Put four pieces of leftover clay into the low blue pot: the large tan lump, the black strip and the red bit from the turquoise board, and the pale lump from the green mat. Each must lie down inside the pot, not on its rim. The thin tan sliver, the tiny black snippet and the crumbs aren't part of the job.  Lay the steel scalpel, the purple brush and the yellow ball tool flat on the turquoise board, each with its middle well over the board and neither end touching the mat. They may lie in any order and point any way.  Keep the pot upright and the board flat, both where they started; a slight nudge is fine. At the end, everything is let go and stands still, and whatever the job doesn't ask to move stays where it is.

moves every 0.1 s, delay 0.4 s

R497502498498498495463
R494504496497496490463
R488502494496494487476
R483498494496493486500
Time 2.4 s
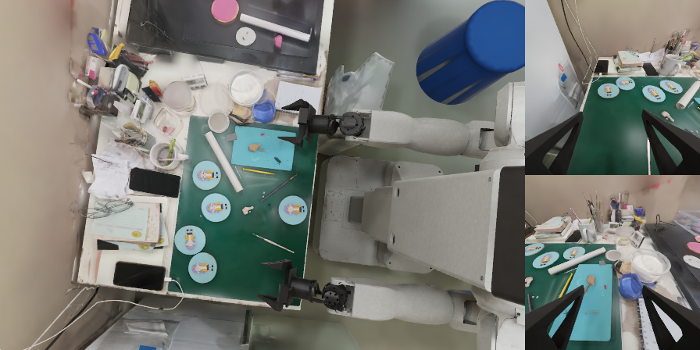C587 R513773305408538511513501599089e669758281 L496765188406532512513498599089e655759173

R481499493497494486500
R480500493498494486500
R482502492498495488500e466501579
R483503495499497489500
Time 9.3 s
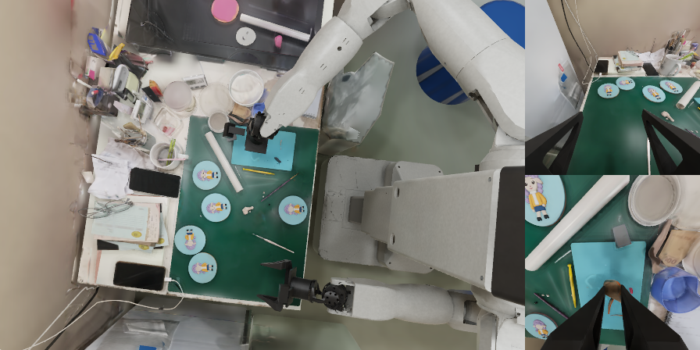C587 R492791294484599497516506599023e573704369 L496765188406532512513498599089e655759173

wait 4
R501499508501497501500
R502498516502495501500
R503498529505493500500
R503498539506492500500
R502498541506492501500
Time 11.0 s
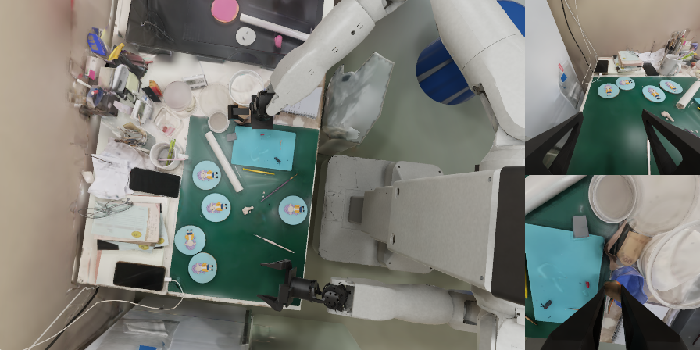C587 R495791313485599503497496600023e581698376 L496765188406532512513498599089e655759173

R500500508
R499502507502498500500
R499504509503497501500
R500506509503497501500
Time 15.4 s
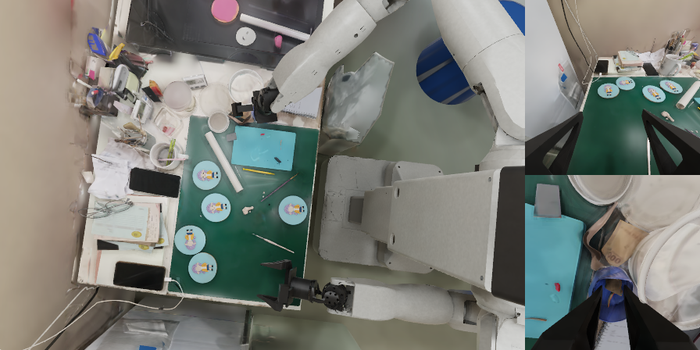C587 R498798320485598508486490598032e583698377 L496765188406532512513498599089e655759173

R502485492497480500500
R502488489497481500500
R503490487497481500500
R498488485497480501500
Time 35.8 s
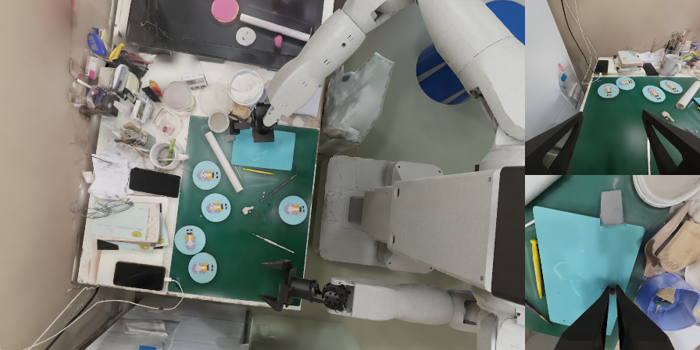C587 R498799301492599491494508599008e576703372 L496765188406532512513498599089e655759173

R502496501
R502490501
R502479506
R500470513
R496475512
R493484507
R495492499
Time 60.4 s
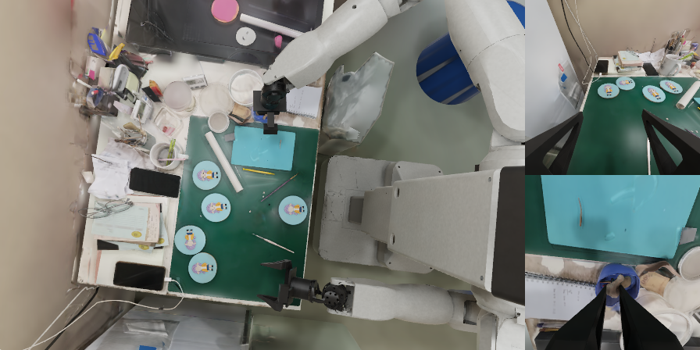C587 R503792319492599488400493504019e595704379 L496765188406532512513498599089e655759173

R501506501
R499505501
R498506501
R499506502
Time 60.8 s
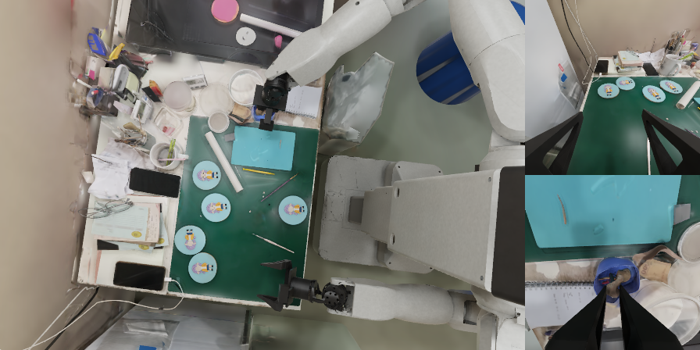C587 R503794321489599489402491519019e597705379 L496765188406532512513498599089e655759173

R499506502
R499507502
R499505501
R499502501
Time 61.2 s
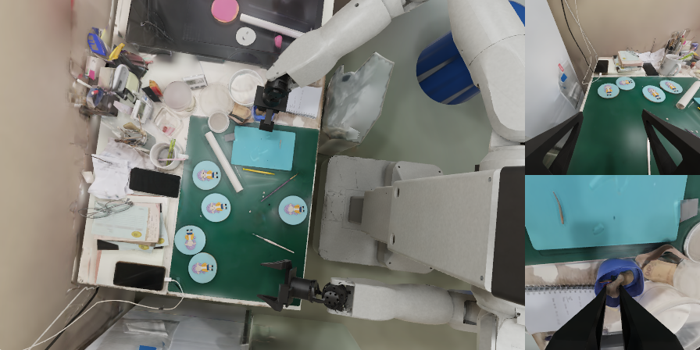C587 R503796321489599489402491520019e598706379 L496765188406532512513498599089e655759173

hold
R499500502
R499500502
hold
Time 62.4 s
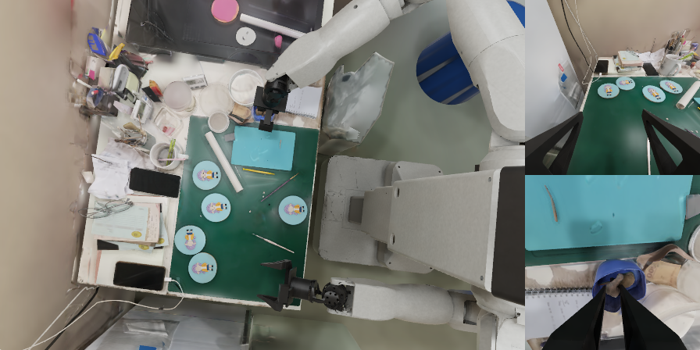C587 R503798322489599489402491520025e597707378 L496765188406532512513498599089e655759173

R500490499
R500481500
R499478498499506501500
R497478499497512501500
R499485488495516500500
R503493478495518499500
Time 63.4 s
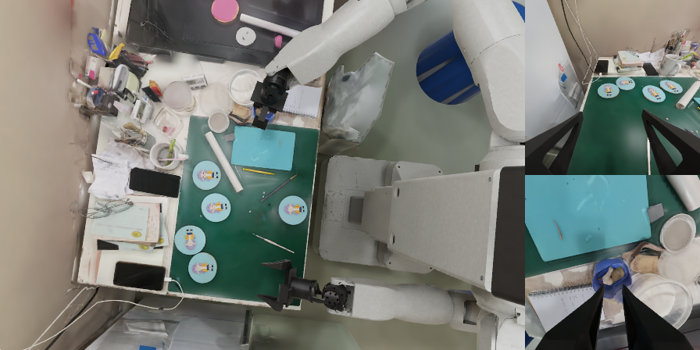C587 R501788320485598487408491538028e599705379 L496765188406532512513498599089e655759173

R498496481496514499500e471464508
R489488480496519501500e466462506
R489488473496524501500e466471501
R494492465495528499500e470485496
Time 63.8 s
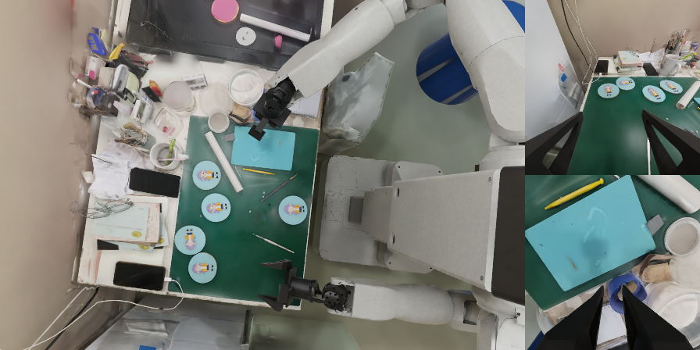C587 R504790308485597483417496556028e598710377 L496765188406532512513498599089e655759173

R497495460495531497500e474499490
R499497456495532497500e476510486
R502499453496532496500e476516482
R505501452496532495500e476519480
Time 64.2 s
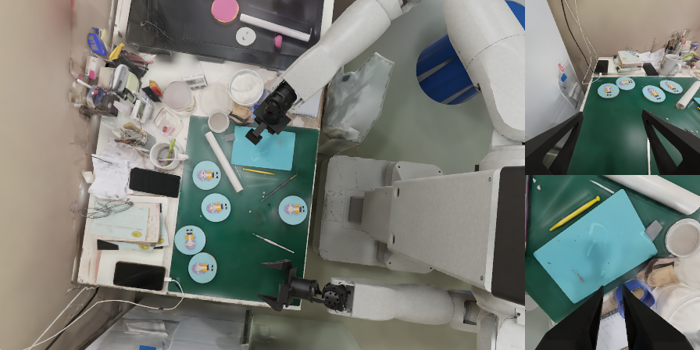C587 R502789304481597482426498568028e592704378 L496765188406532512513498599089e655759173

R506502451496532494500e474520478
R506502451497531494500e472519476
R506504454497529495500e472518475
R504504458498523496500e474515477
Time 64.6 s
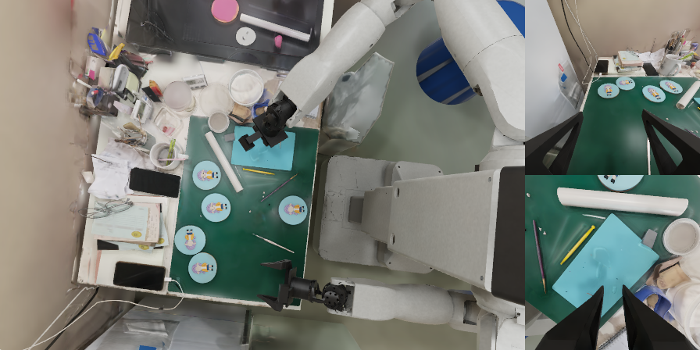C587 R499788294475596484448501586028e586705375 L496765188406532512513498599089e655759173

R501501470498511499500
R497500482499509500500
R497503491500512500500
R494501490500511500500e467474493
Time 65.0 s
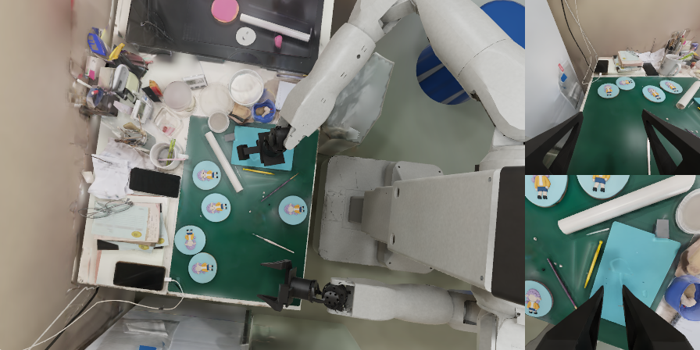C587 R500789280475596491485506599028e578710369 L496765188406532512513498599089e655759173

R489494490500507502500e475481493
R488495493500506502500
R491500496500507501500
R497507498500508500500
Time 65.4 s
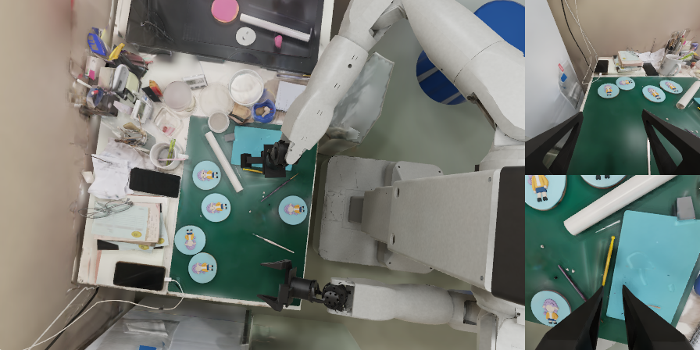C587 R503792273477597493499507600028e571709365 L496765188406532512513498599089e655759173

R498505497500506500500
R496503497
R495503499
R497503500
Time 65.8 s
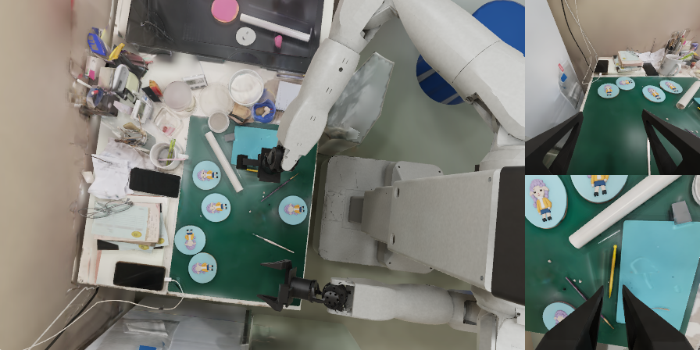C587 R499792270474597495509508599028e563704362 L496765188406532512513498599089e655759173

hold
hold
hold
hold
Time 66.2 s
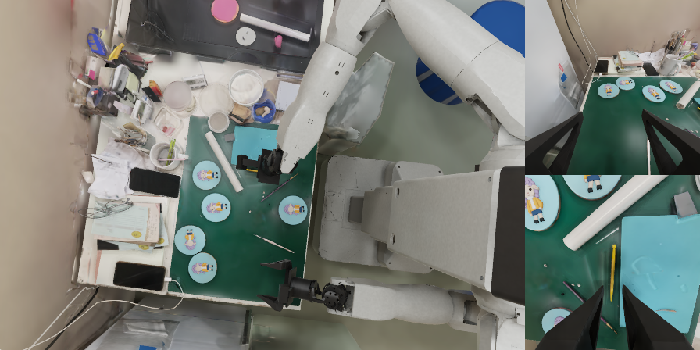C587 R499794270475597496513507599028e561703361 L496765188406532512513498599089e655759173

hold
R498506499500502500490
R496512499500503500490
R496515498500503500494e503516493
R498515497500503500500e504517493
R502514498
R503511499
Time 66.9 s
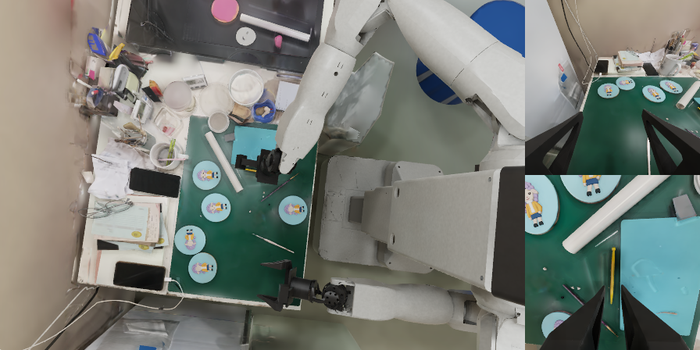C587 R498795270474597497515507599021e561704360 L496765188406532512513498599089e655759173

R500505500
R499503500
R500503500e505507499
R500502500e505507499
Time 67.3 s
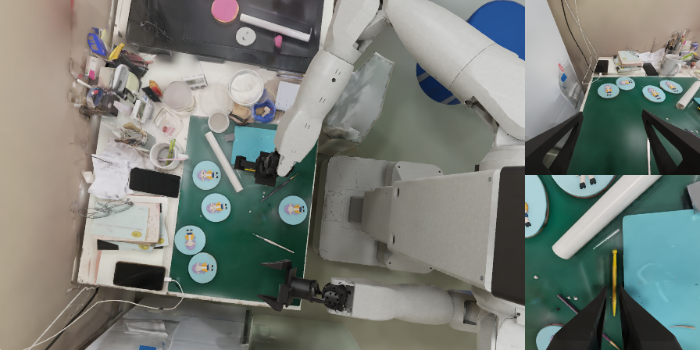C587 R497800269474597497518508598018e561709358 L496765188406532512513498599089e655759173

R503504500
R504503501
R501501501500500499489
R501500501500500499489
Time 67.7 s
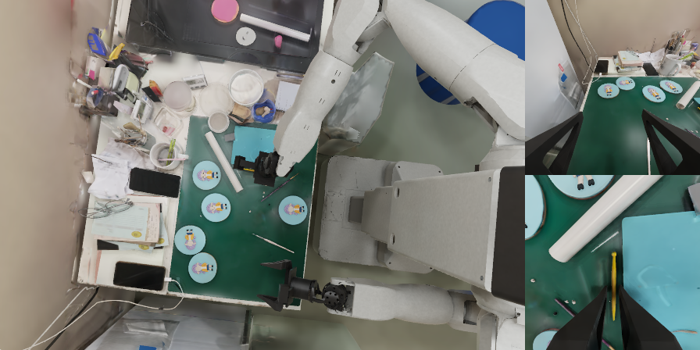C587 R496801269473596497519508598018e561710357 L496765188406532512513498599089e655759173

R500500501500500500495
hold
hold
hold
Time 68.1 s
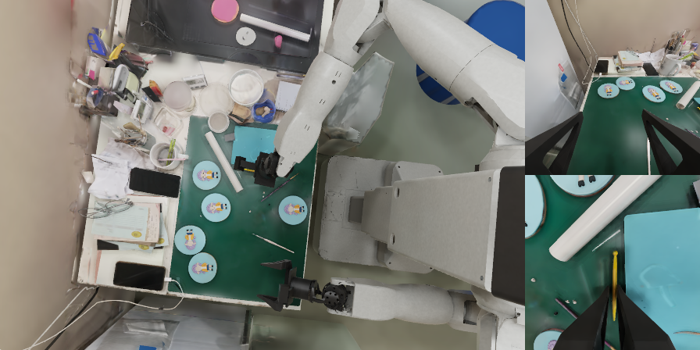C587 R496801268473596497518508598009e562711357 L496765188406532512513498599089e655759173

R500494500500500500507
R500488500
R500478508498500500500
R498470513497500501500
R498479514
R499493508e508500506
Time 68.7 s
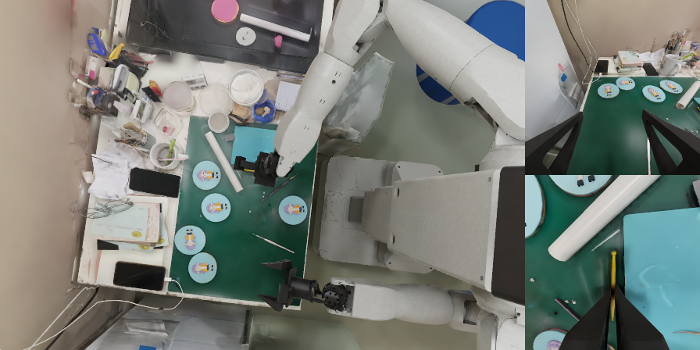C587 R497801269474597497518508598006e562710358 L496765188406532512513498599089e655759173

Re504505500
R504503497
R503502498
R502500498
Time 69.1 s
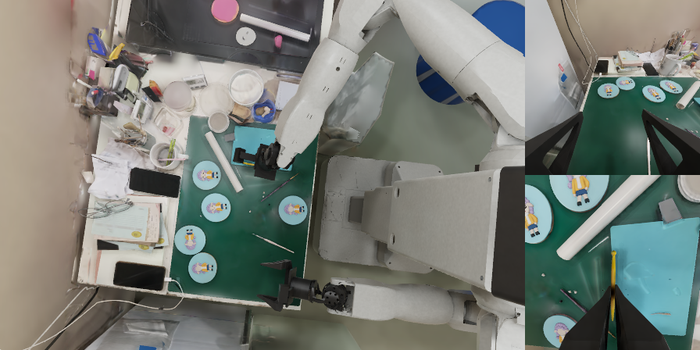C587 R496793274473596496519509598006e564704362 L496765188406532512513498599089e655759173

R501500498
hold
hold
hold
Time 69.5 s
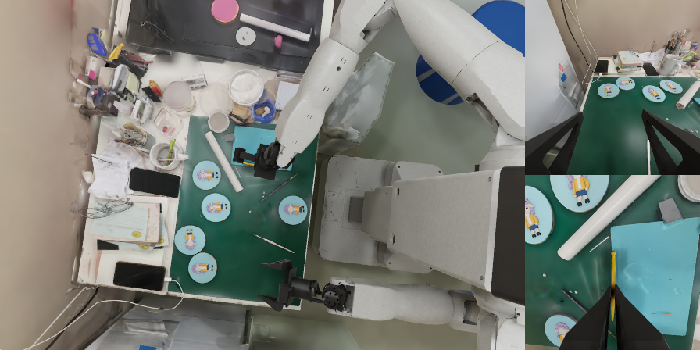C587 R496793273474596495519510598006e565706362 L496765188406532512513498599089e655759173

hold
R504495506500501501500
R508491510500502501500
R516491521500504500500
R517493529500505500500
R514496524500504500500
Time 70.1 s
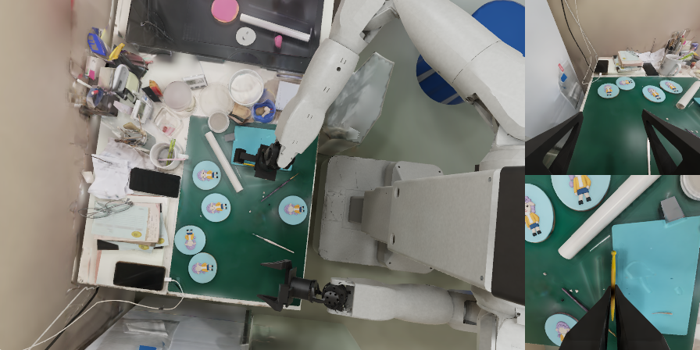C587 R497793273474596495519510598006e565705363 L496765188406532512513498599089e655759173

R513504520500503500500
R513507515500503500500
R514508514e525513508
R509506511e520513505
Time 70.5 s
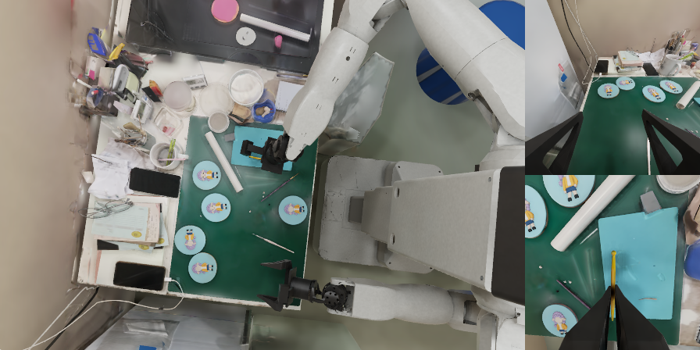C587 R503790279473596496523510597006e570702368 L496765188406532512513498599089e655759173

R507511507500502499500e516515502
R508514504500503499500
R504512502
R499507502
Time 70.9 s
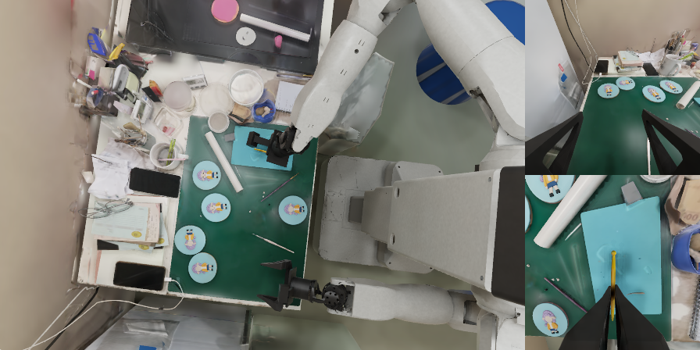C587 R506791284472596496526511596006e576702372 L496765188406532512513498599089e655759173

R498506502e505509498
R498507501e506511498
R502509501
R505511501
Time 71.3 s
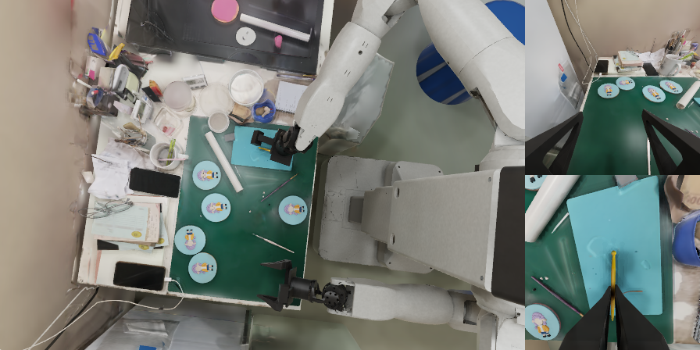C587 R509796285474596497528510596006e579706372 L496765188406532512513498599089e655759173

R501507501
R499504501
R499502501
hold
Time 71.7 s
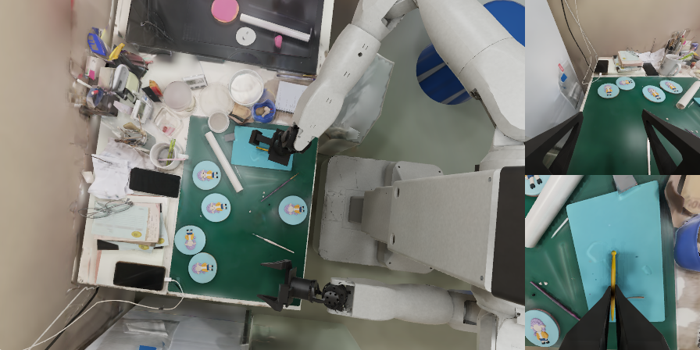C587 R508797285472596497528511595006e581708371 L496765188406532512513498599089e655759173

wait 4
R500500500500500500514
R500500500500500500510
R500500499500500500506
R500500500
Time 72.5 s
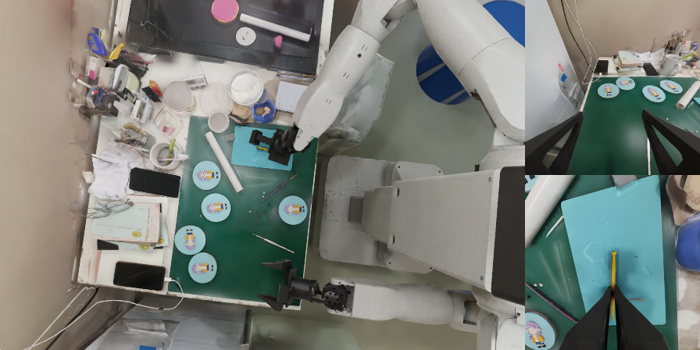C587 R508798286473596498529511595006e581709371 L496765188406532512513498599089e655759173

hold
hold
R501496500
R500491500
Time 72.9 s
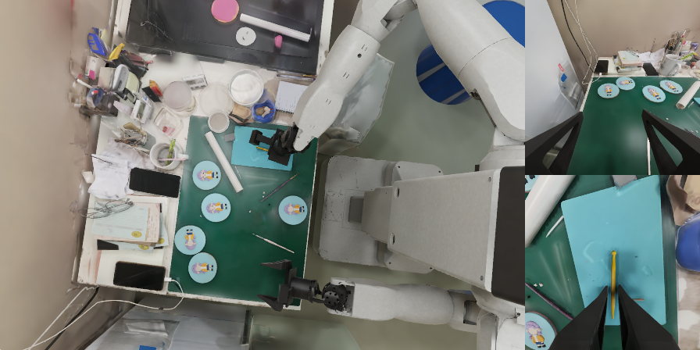C587 R508798286473596498528511595016e581708371 L496765188406532512513498599089e655759173

R500484498500495500500
R500477496500489500500
R502476489500483501513
R504480482500480501513
R507487475500479500508e495502497
R507491471500480500500e493506493
R510497469499480500500
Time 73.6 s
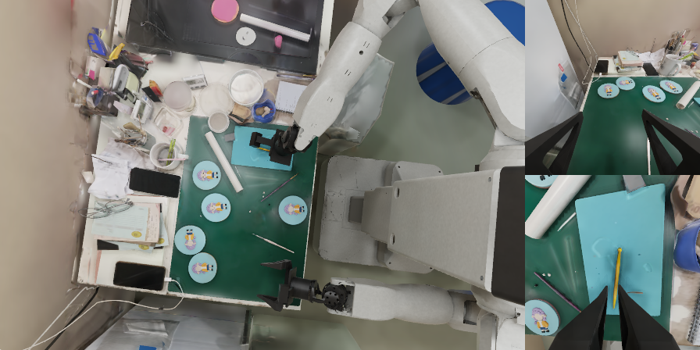C587 R509793284474596495518510598018e580706372 L496765188406532512513498599089e655759173

R512499468499479500500
R510500470500479500500
R506498472500481500500
R502497480500488501500e492507491
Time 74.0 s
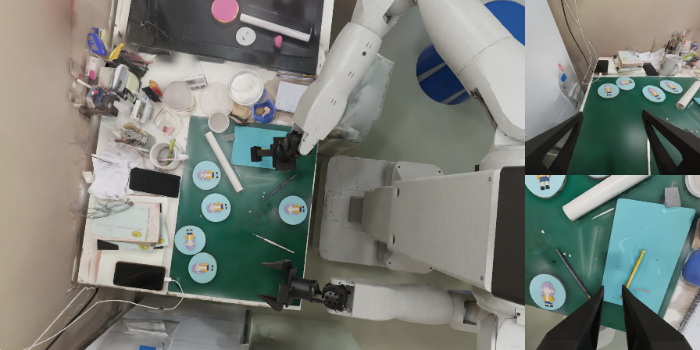C587 R511789276475596488490509599027e578706371 L496765188406532512513498599089e655759173

R501500485500489501500e495507492
R504505486500488500500
R505506487500488499500
R502503490500492500500
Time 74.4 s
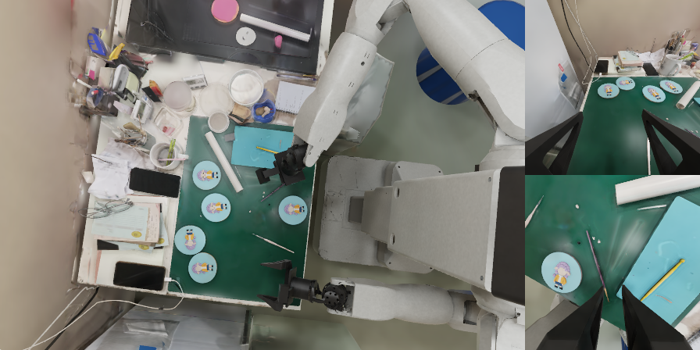C587 R515789265480596482464510593027e573707367 L496765188406532512513498599089e655759173

R499502494501493500500
R498504497501493500500
R498505496500492500500
R498505496500493500500
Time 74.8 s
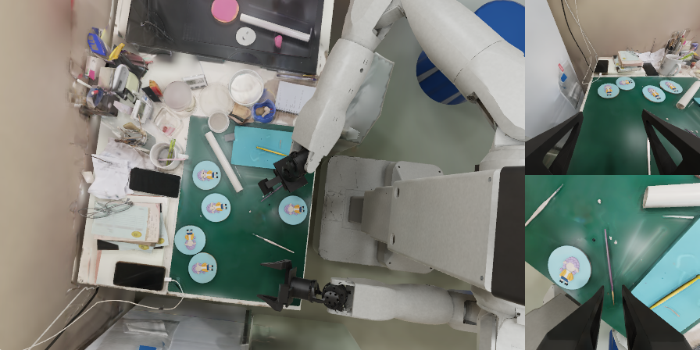C587 R516791260483596479450510586027e571709365 L496765188406532512513498599089e655759173

R497504498500497501500
R497504499
R499502499
hold
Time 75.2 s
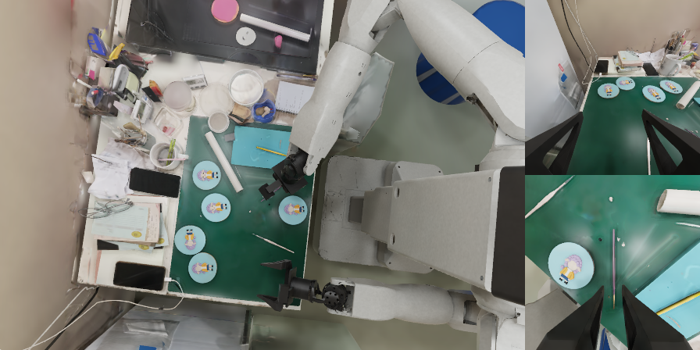C587 R516793258485596478441510580027e569709364 L496765188406532512513498599089e655759173

hold
hold
R498506497500501500491
R496512494500501500491
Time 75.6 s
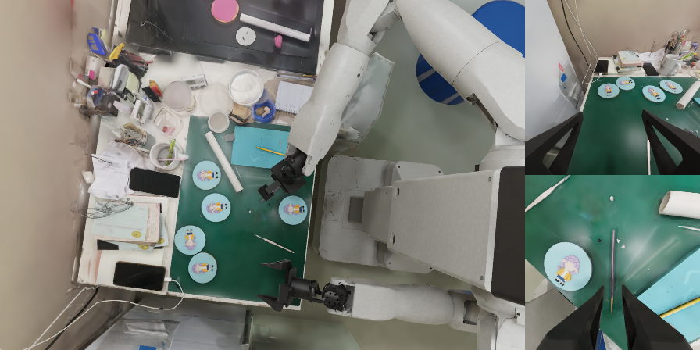C587 R515794258485596478440509579027e569710363 L496765188406532512513498599089e655759173

R496515493500501499494
R497514494
R498510496e502511494
R498508498e504510496
R502507499
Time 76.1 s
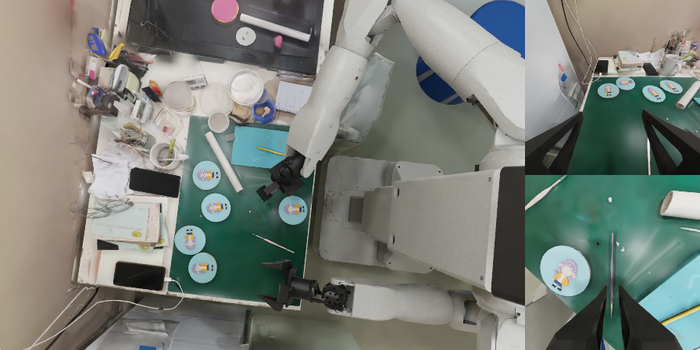C587 R514797257485596478441509580018e568711362 L496765188406532512513498599089e655759173

R502505500
R500502500
hold
hold
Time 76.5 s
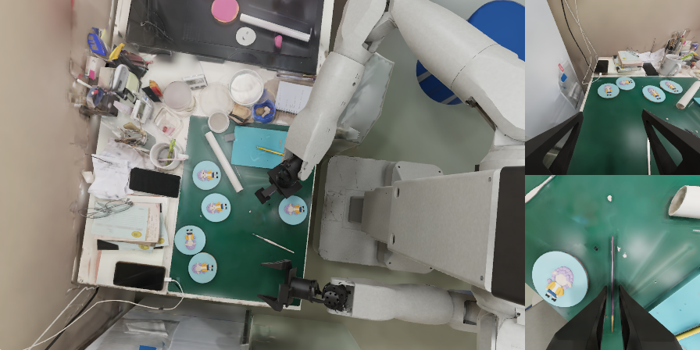C587 R513801256485596478441510581018e568714359 L496765188406532512513498599089e655759173

R499501500
R499501500500501500488
R499500500500501500488
R500500500500500500495
hold
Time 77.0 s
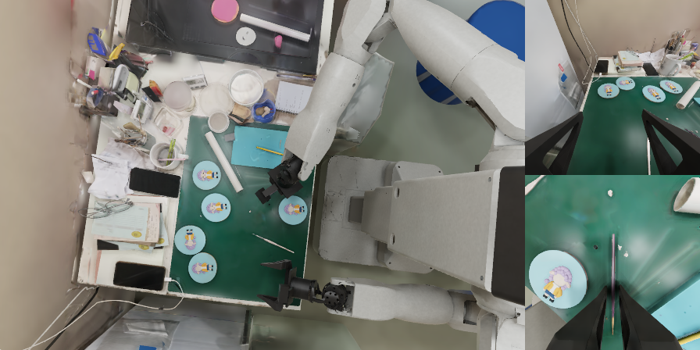C587 R513802256485596478441510580018e568715359 L496765188406532512513498599089e655759173

hold
hold
R500494501
R500488501
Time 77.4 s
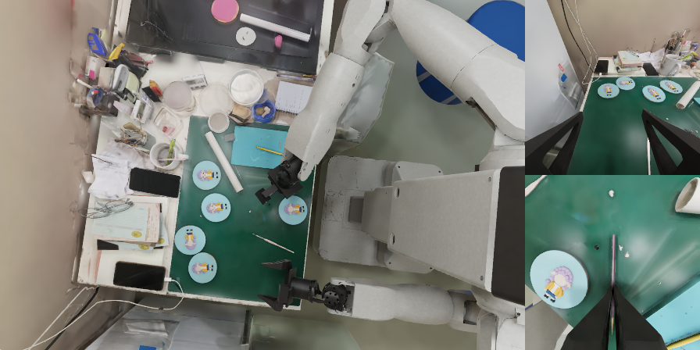C587 R513801255486596477441510580004e568715359 L496765188406532512513498599089e655759173

R497479507
R494471512
R492478511
R494489506
R500498500
R503500498
R503500499
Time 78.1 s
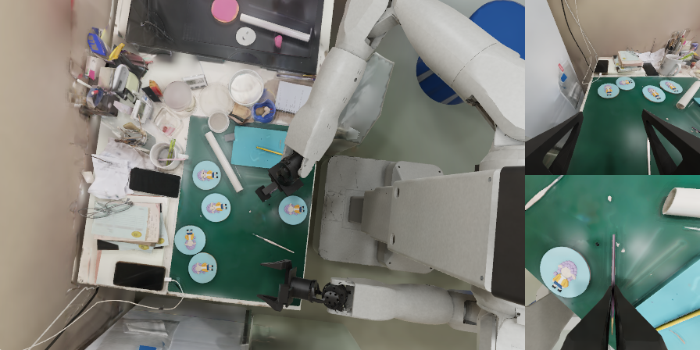C587 R513795258486596478442510581004e569712361 L496765188406532512513498599089e655759173

R502499499
R502499499
hold
hold
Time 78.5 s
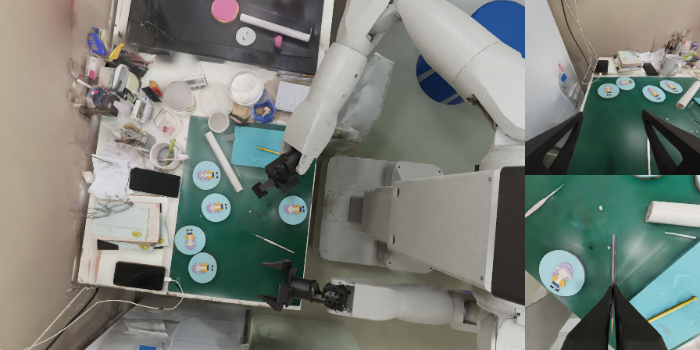C587 R511794260484596478442509581004e569711363 L496765188406532512513498599089e655759173

hold
hold
R498495507500504500500
R497491514500507500500
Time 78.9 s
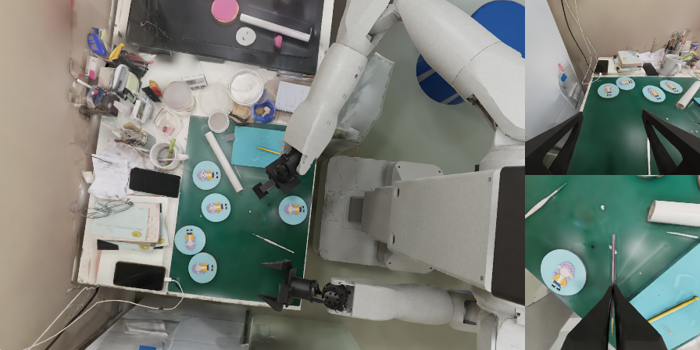C587 R511793259485596478442509581004e569711363 L496765188406532512513498599089e655759173

R494492528500510500500
R489494537500512501500
R492498531501509501500
R494500530501508500500
R494499531500508500500
R491499536500509501500
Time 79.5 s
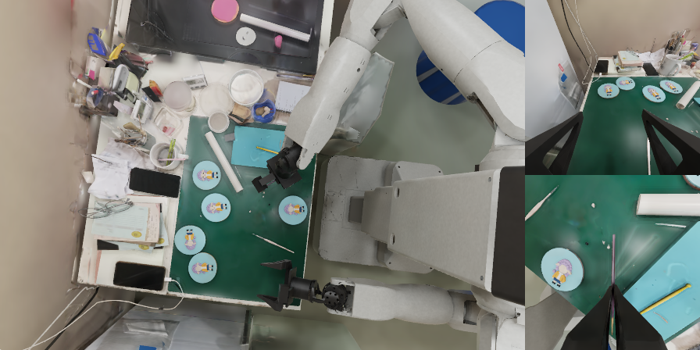C587 R511791265484596479449511585004e572709366 L496765188406532512513498599089e655759173

R490500541501510501500
R491501540500510500500
R492501536500509500500
R492503532500509500500
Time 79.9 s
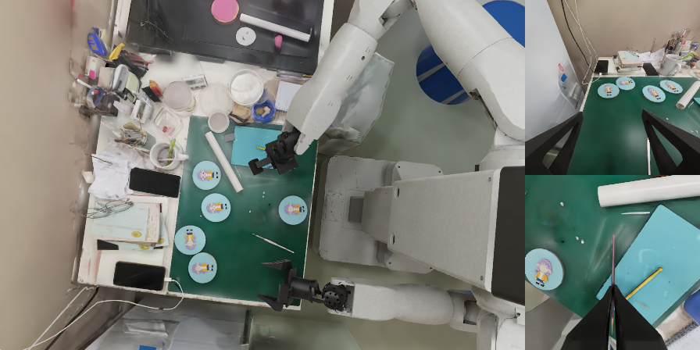C587 R509791276482597481459510591004e578706371 L496765188406532512513498599089e655759173

R493506527500509500500
R494507522500509500500
R496504514501506500500
R497506507500505501500
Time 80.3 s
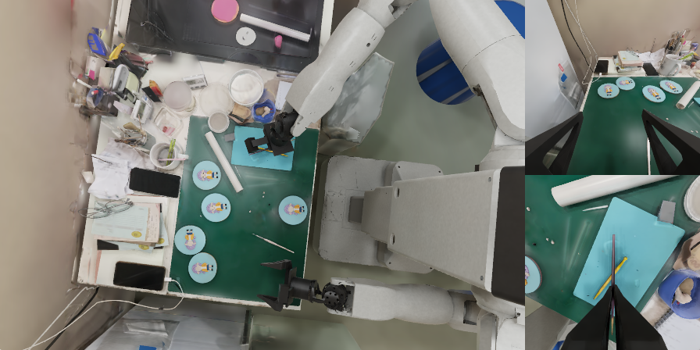C587 R506791290479597484470509595004e584702376 L496765188406532512513498599089e655759173

R497509504500505501500
R499511504500506500500
R499508503500504500500
R499506501
